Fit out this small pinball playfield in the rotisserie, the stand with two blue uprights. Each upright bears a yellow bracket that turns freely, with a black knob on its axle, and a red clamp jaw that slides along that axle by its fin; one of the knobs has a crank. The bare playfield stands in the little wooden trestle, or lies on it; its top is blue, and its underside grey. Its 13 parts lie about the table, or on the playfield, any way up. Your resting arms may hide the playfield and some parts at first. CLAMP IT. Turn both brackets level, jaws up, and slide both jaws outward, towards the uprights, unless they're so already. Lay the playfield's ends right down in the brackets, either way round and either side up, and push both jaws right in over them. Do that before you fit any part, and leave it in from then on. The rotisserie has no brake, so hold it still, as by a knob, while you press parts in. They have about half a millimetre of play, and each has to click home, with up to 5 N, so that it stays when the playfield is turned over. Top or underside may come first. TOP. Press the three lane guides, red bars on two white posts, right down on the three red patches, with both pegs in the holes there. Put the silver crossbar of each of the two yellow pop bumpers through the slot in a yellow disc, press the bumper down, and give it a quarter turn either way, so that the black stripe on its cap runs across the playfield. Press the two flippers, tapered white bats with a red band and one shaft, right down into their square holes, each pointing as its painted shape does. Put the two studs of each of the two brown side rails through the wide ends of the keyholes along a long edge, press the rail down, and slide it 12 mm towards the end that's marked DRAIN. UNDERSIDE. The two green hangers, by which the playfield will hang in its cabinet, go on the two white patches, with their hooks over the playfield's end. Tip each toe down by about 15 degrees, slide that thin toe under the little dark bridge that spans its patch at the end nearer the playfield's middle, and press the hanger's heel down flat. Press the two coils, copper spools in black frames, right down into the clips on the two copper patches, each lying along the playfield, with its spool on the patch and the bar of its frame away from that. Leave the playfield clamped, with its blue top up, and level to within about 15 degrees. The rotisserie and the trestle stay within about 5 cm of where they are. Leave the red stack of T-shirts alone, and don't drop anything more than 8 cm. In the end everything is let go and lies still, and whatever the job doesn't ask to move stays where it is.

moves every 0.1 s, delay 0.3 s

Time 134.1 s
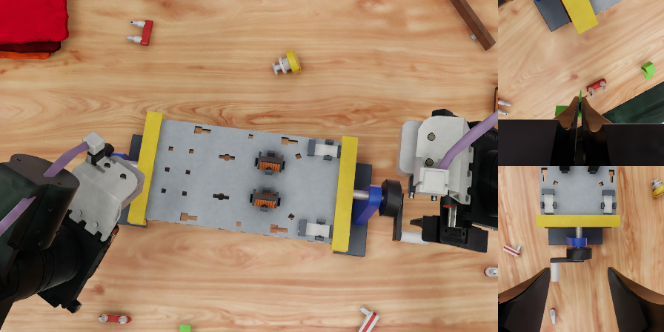C576 R540637275435575514513492599064 L455658258525593526581495441002

R489492455490513489469 L518486505512515493499
R485497451490513487477 L521485504513518493499
R492497461492512490500 L524482504515521492499
R506496477494513493500 L527479504516524491499
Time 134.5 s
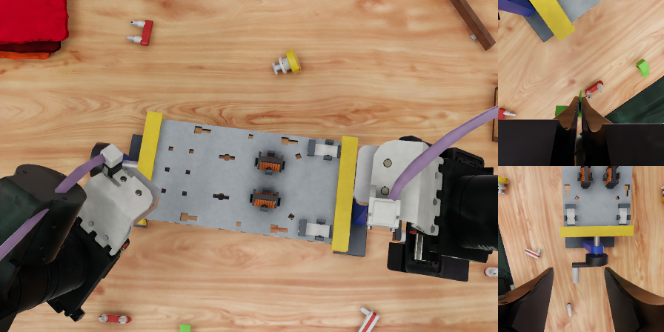C576 R530631264442580513513494599034 L460656257532591528571497429002

R514495489495512496500 L530476504518526490499
R515494491496509497500 L532475505518526489499
R513494490497507498500 L526477506516520490499
R512494490497506498500 L525478507516519490499
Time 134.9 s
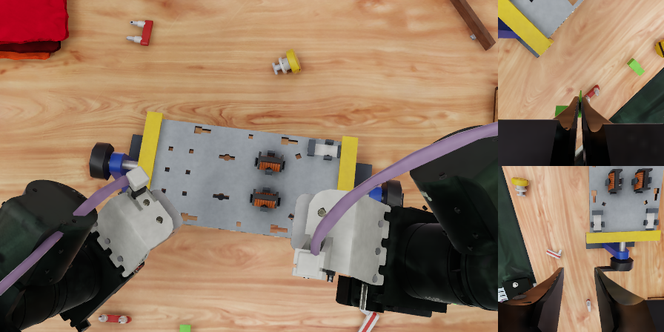C576 R527632258447584513517496598033 L464654256539588528558500418002

R511495490497504499500 L523478507516517490499
R508497492498502499500 L524478507516517490499
R505500495 L521480507514514491499
R501502497 L519482507513513491499
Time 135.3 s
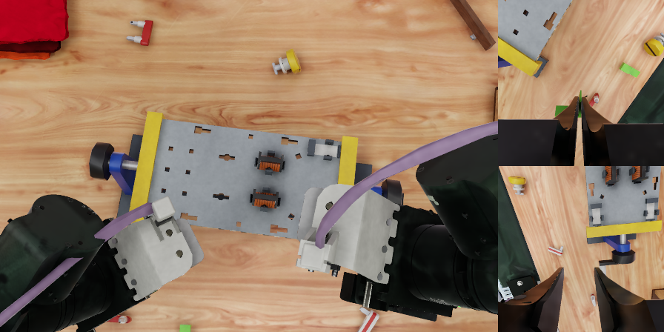C576 R529630257449585514522497597033 L469651255547584527543505410002

R499502500 L518483507512512491499
R498501501 L518483506512512491499
R498501501 L519483505512512491499
R498501501 L519484504513512491499
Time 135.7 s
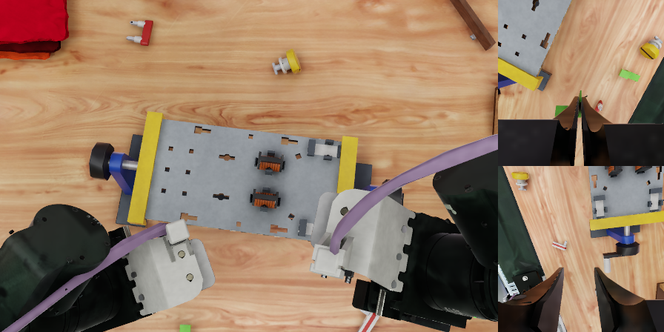C576 R530630256450585514523498597033 L473649255552581527533510406002

R498501501 L516485504511510492499
R498501501 L513487505510508492499
R498501501 L509489505508505493499
R499501502 L508491505507504494499
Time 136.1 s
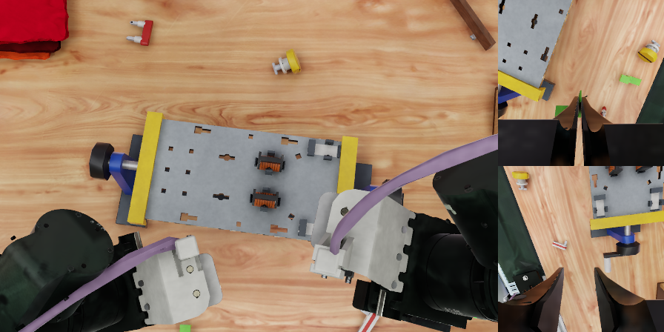C576 R530630256450585514523498597033 L476647255557578527526515404002

L507491505506504494499
L507492505506504494499
L507492504505503494499
L506494503504502496499
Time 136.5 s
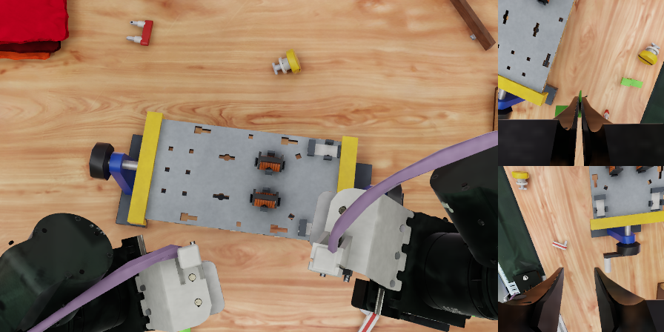C576 R530630256450586513523498597033 L477647255559576528523517404002

L504496502502501498499
L502499502
hold
hold
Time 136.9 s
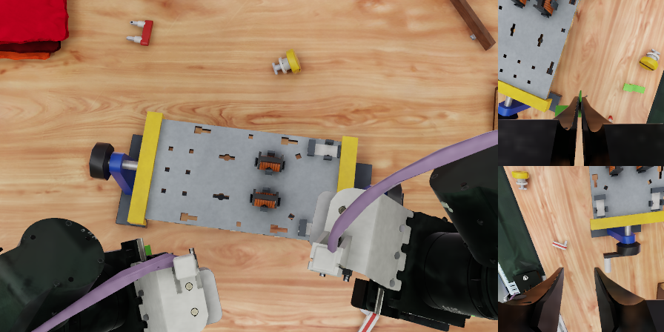C576 R530630256450586513523498597033 L478645256563572529521520404002

hold
hold
hold
hold
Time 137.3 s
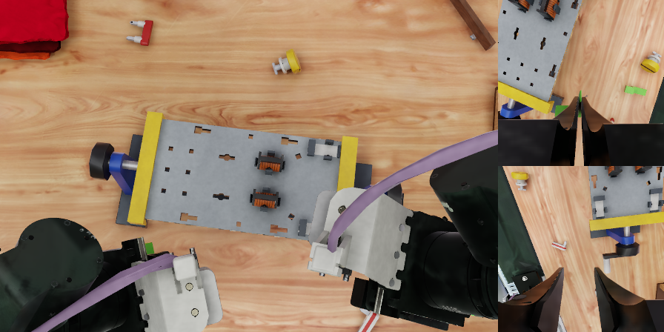C576 R530630256450585514523498597033 L479645256563572529521520404002

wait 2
L506498498505506498499
L514496497510512496499
L520496496515516494499
L525494496518519492499
L527491497521520491499
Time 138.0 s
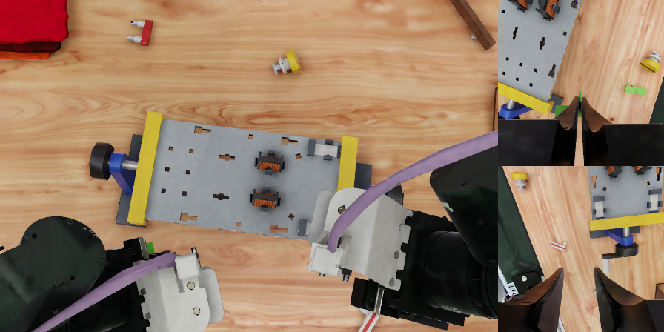C576 R530630256450585514523498597033 L479645256563572529519522404002

L528489499523520490499
L529490499523520489499
L529490500524520488499
L529489500524520488499
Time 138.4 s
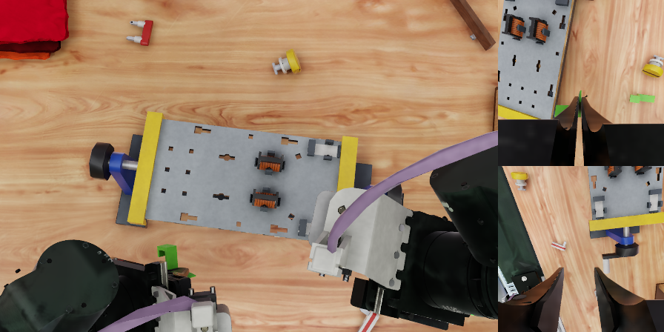C576 R530630256450585514523498597033 L486647254571565526502535406002

L530487499524520487499
L531485498524520487499
L531486498524520487499
L531487498524520488499
